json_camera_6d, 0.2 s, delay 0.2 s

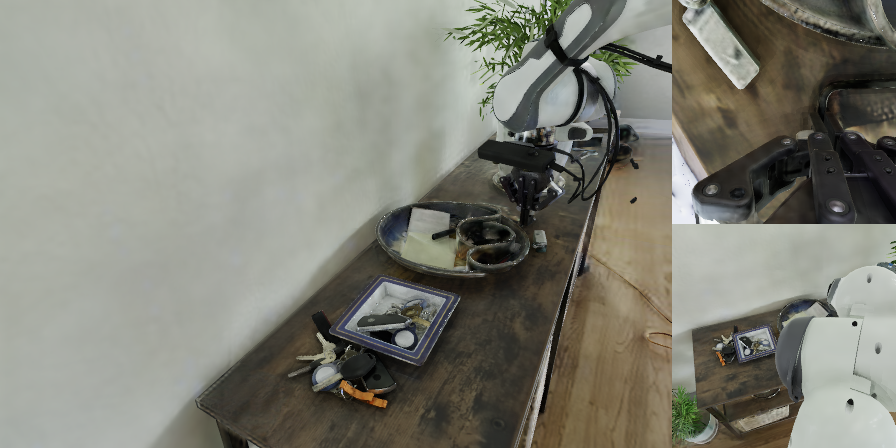R 398 -12 872, 10 89 45, -57 -33 75, 6. Camera 427, -8 -89 -45
{"arm": {"position": [0.398, -0.012, 0.872], "rotation": [-0.815, 0.331, -0.475, -0.571, -0.326, 0.753], "gripper": 0.006}}

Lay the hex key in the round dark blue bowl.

{"arm": {"position": [0.397, -0.009, 0.873], "rotation": [-0.816, 0.320, -0.483, -0.573, -0.324, 0.753], "gripper": 0.000}}
